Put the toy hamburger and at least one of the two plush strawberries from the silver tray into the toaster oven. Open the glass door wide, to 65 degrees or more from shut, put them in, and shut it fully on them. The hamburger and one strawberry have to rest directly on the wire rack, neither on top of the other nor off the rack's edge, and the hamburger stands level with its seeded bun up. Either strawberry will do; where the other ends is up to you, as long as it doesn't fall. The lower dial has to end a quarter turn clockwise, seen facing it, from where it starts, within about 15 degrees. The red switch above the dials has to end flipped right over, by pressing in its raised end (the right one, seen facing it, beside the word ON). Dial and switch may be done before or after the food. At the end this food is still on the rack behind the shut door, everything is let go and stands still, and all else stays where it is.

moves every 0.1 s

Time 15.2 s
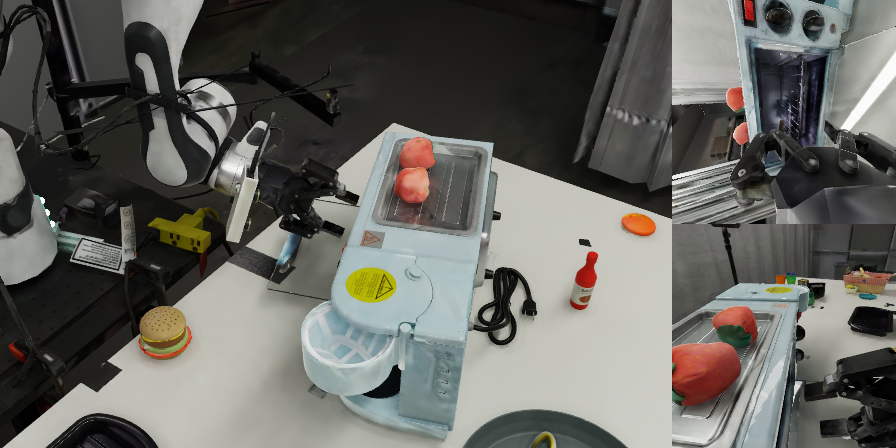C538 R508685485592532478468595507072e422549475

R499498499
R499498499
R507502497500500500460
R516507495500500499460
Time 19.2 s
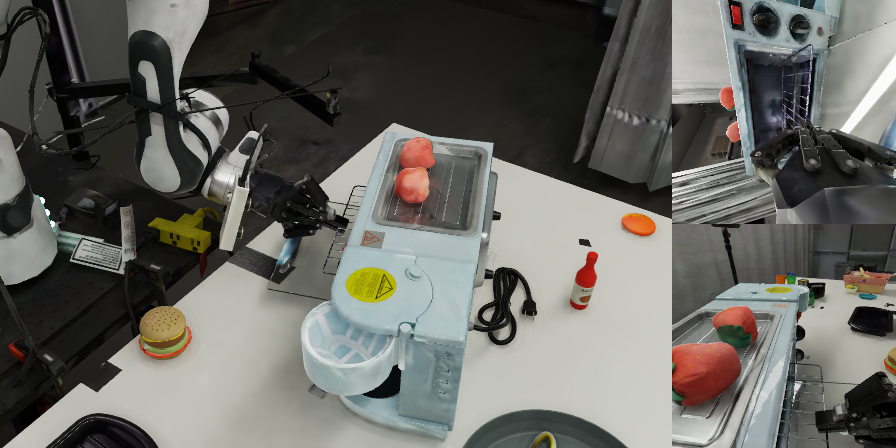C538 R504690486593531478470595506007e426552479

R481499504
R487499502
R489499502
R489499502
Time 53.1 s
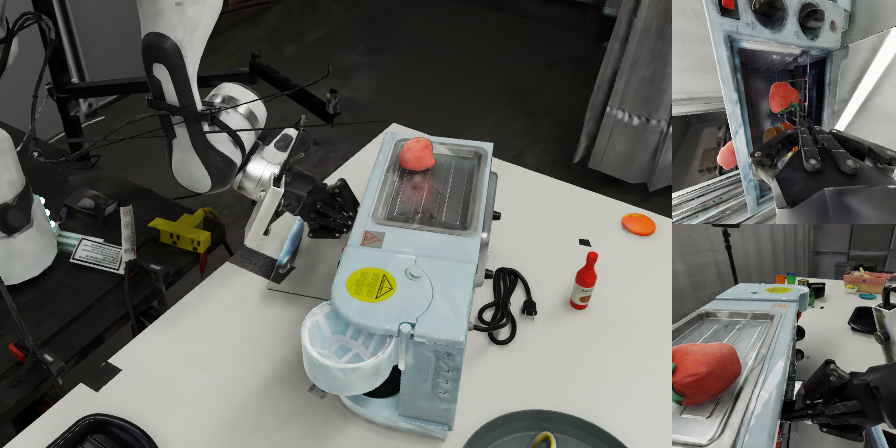C538 R516690481588541475461591513007e425551471

R515499496
R511499497
R506499499
R502499500
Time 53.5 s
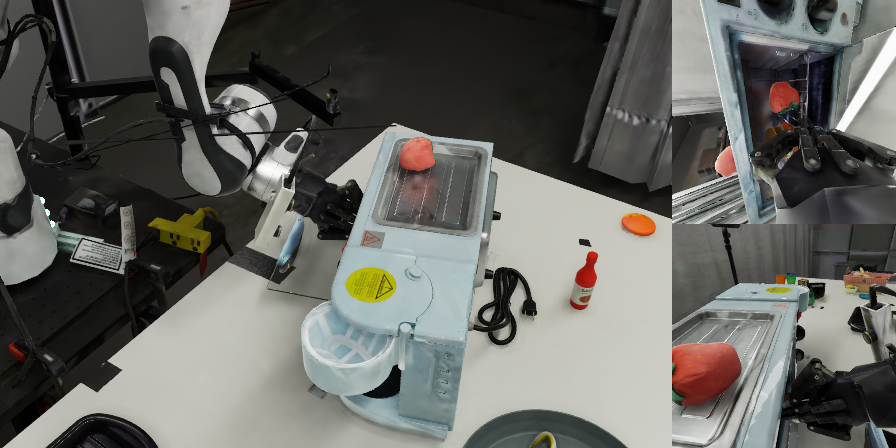C538 R520690480588541475461591513007e426553470

hold
R498499501
R498499501
R498499501500500500514
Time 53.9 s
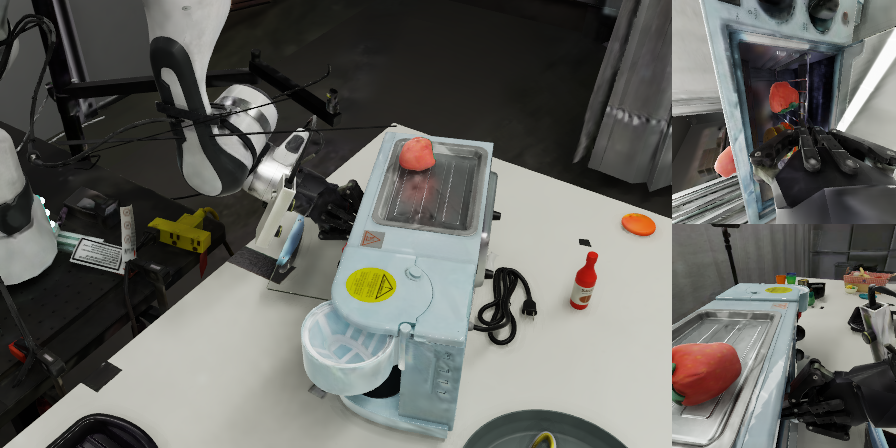C538 R520690480588541474461591513007e426553470

R498499501500500500511
R498499501500500500510
R495503501
R495504501
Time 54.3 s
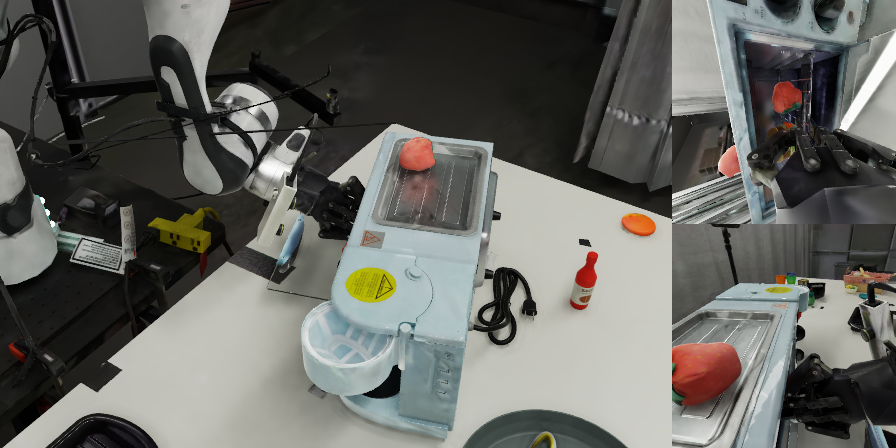C538 R521689480588540474462592512018e426552469

R495504501
R495504501
R495504501
R495504501
R495504501
R495504501
R483500503500500501500
R472496505
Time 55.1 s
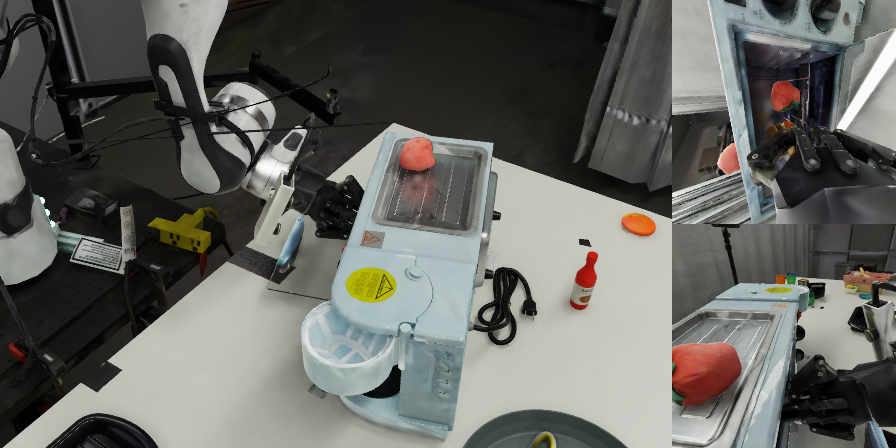C538 R519689481588541475461591512018e425552470

R460494502489496506500
R452493497479492510500
R448493490467488514500
R446493488461485516500
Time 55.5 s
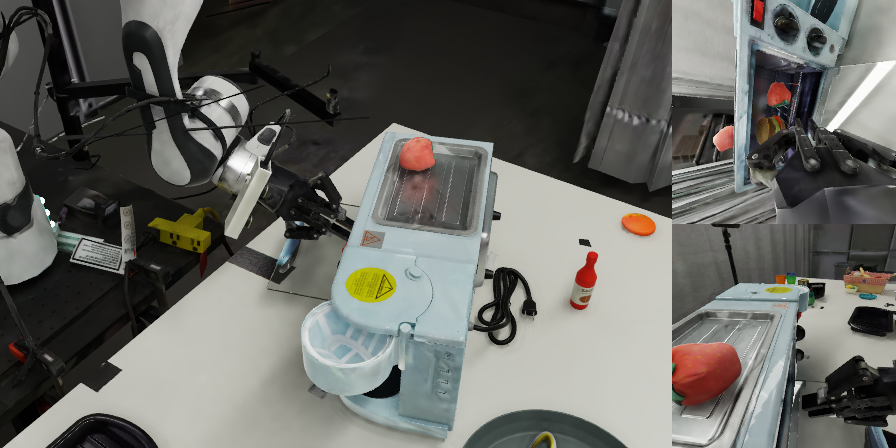C538 R505689480586544474452587489018e420547472

R446494486457484518500
R446494485456483519500
R446496485455482519500
R446499485456482520500
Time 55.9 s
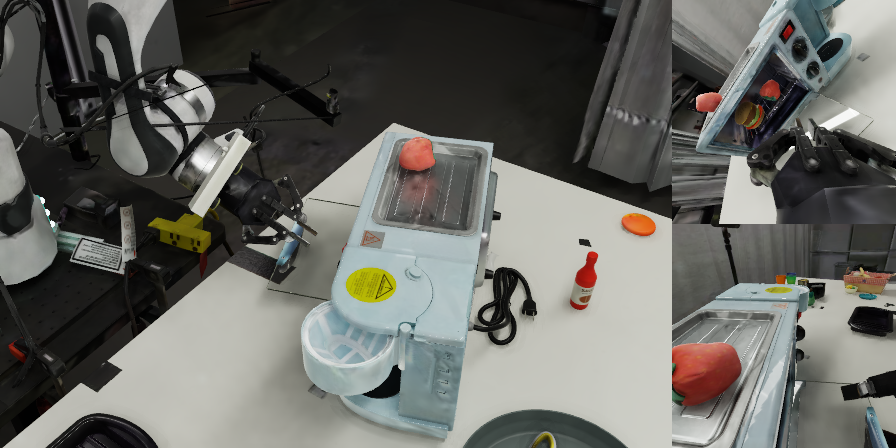C538 R489689475582548469443561445018e413542475

R445506484457481521500
R445512483458480522500
R449520484461482522500
R454526484465483521500
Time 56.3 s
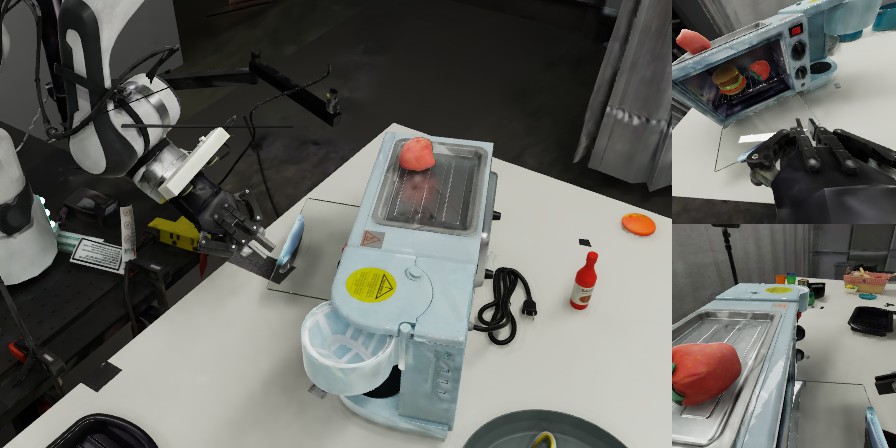C538 R472692470578552464448520417018e411541478

R472535490476489514500
R487545494486494509500
R502548497493498505500
R512549498496499504500
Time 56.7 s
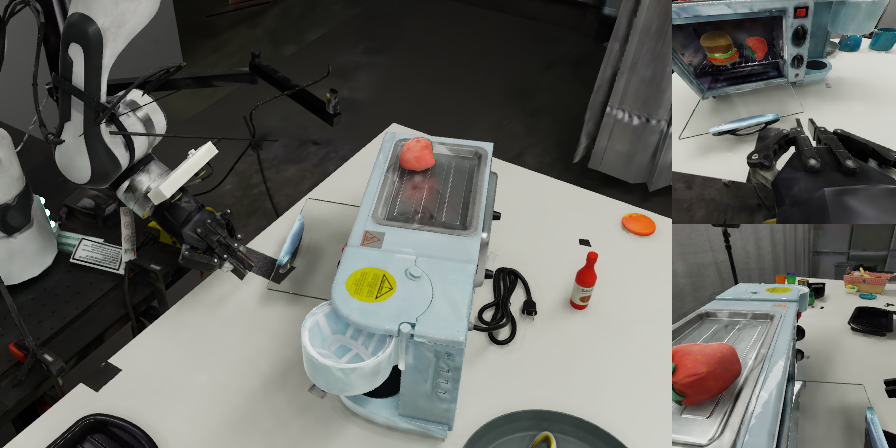C538 R465700467576552462454503411018e418546479

R525540497498499503500
R534530495
R535513495
R531499495
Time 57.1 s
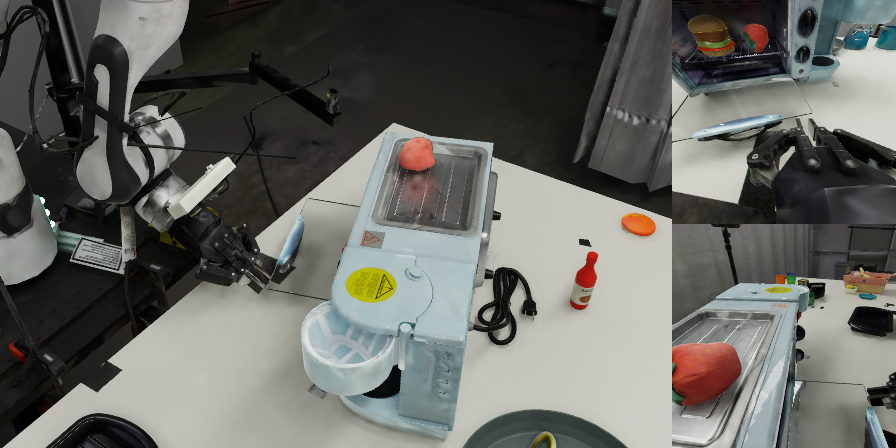C538 R472705466576552461454501411018e425551478

R523482497
R519465497
R523450495499499499500
R526439494499499496500
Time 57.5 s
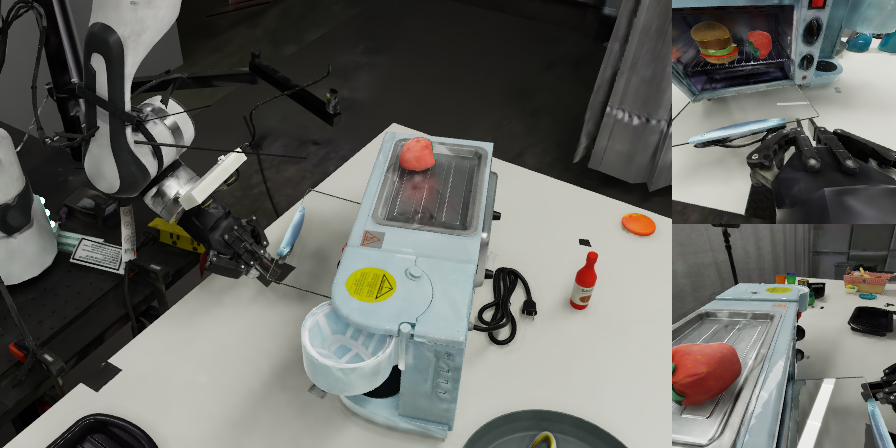C538 R476699466575553462455500411018e419546477

R530437491498499495500
R532440490497499494500
R537446488497498494500
R541453488497498494500
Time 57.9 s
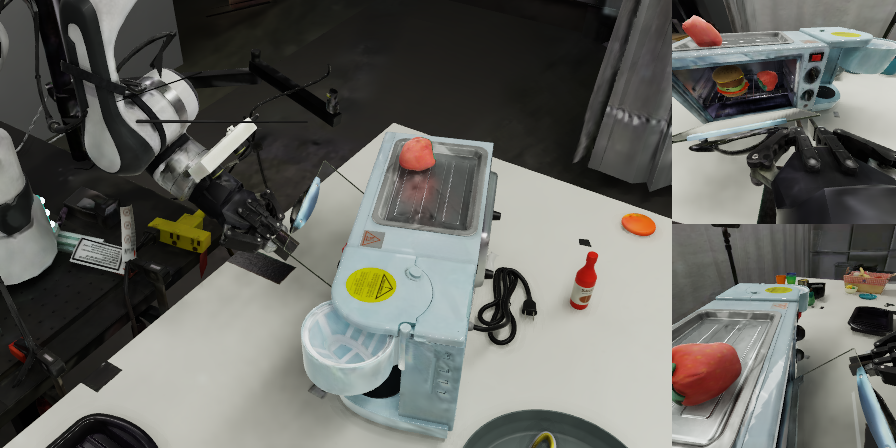C538 R485683464579547462456500410018e406538476

R544462488498498494500
R548469488498498495500
R549478488498497496500
R549484489498497497500
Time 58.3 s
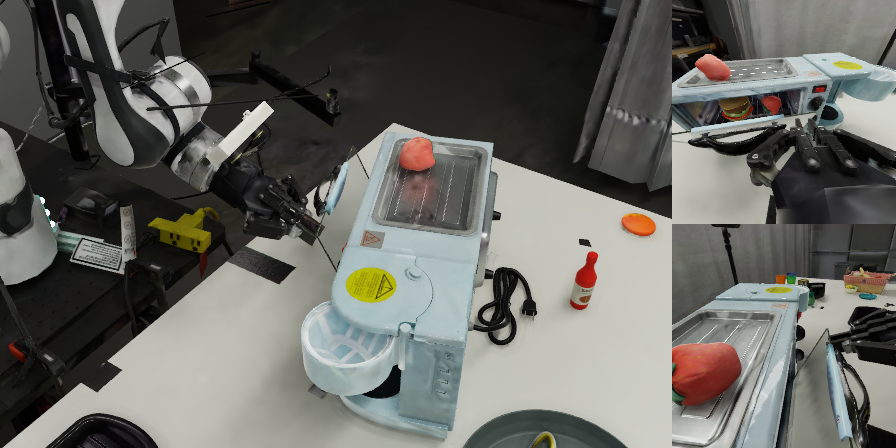C538 R495674461583540462458501409018e402536475

R543491490499498498500
R538498492499498499500
R533504494
R531509494500499501500
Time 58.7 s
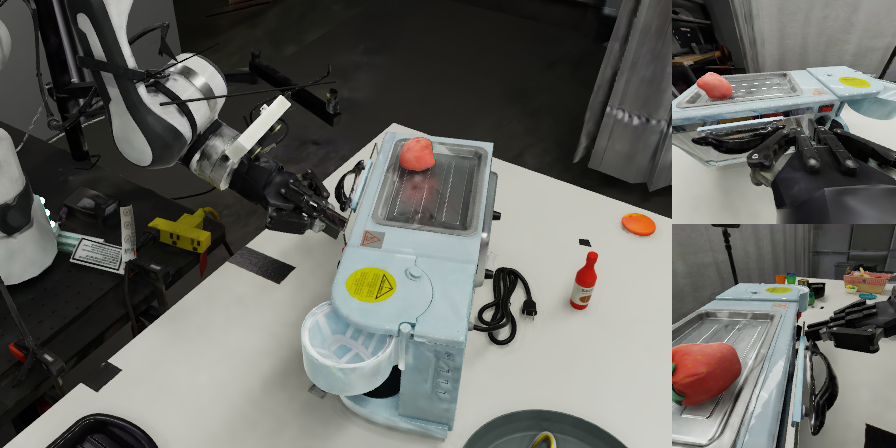C538 R503669459585536463460501409018e403537474

R525511495
R519512497
R514512498
R511511499
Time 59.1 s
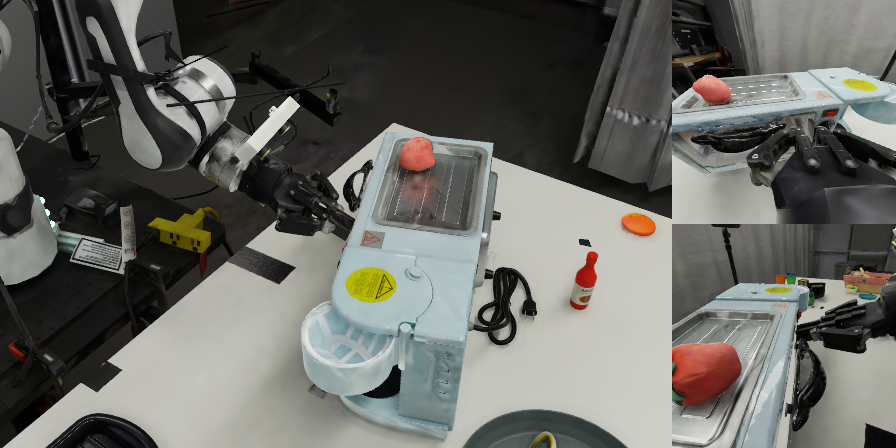C538 R507669458586536463460501409018e405538474

R497506497
R484501495
R476497487500499501500
R470492480499499499500
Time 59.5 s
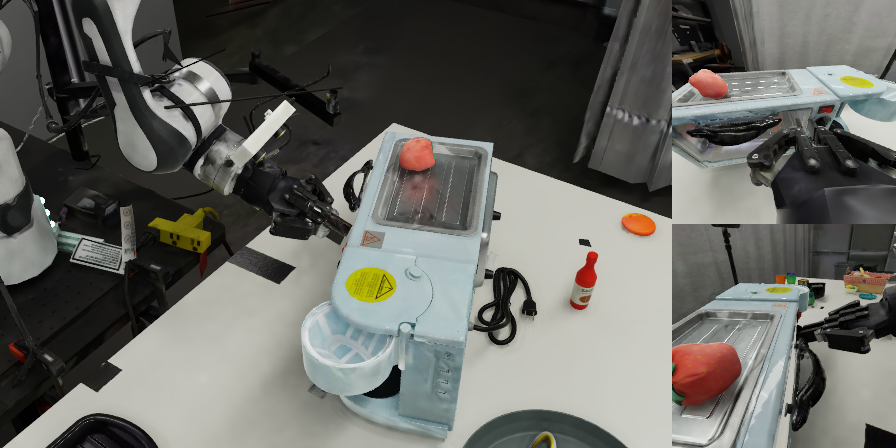C538 R503671456585537463460499408018e404537473

R472487471499500496500
R475484464499500493500
R484486468500500493500
R492490474500500494500
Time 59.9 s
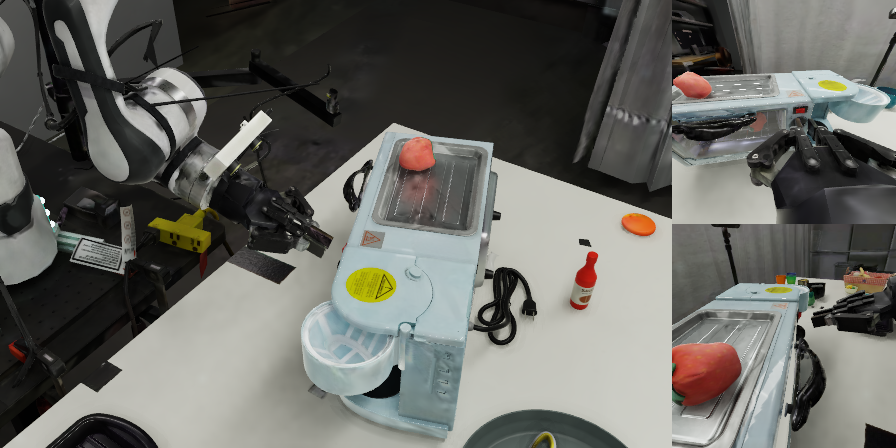C538 R497668447587533463461498408018e400536471

R497493486501500496500
R500494495501500497500
R500495499
R501495500
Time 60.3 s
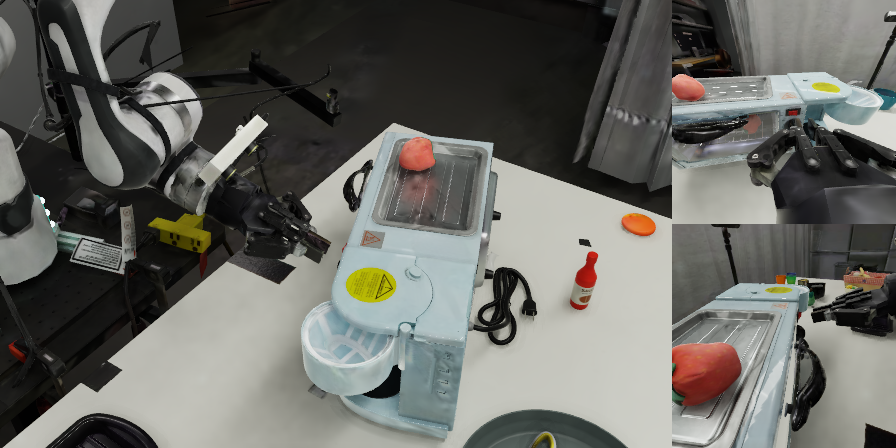C538 R497668444587532462461498408018e399536470

R500495500
R500496500
R500496500
R499497500
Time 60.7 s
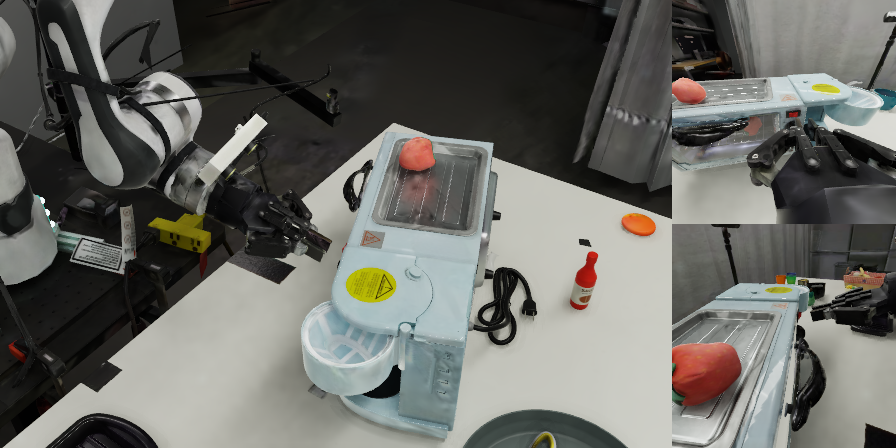C538 R497667444587531463461500408018e399535470

hold
hold
hold
hold
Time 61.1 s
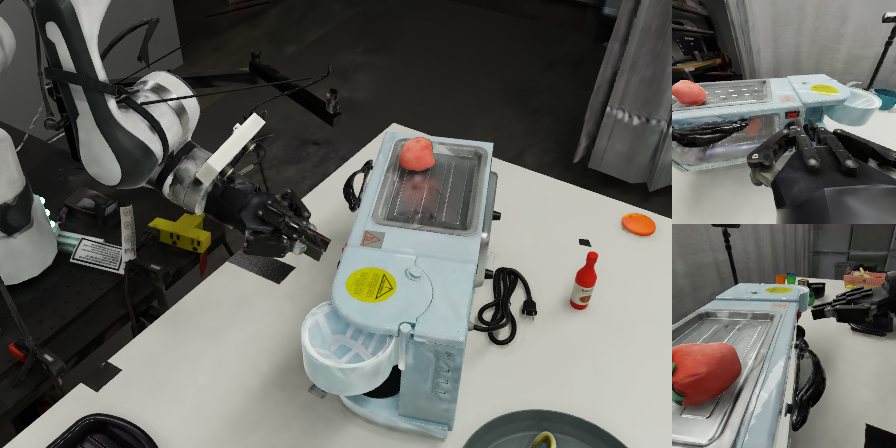C538 R497666444587531463461500408018e399535470

hold
hold
hold
hold
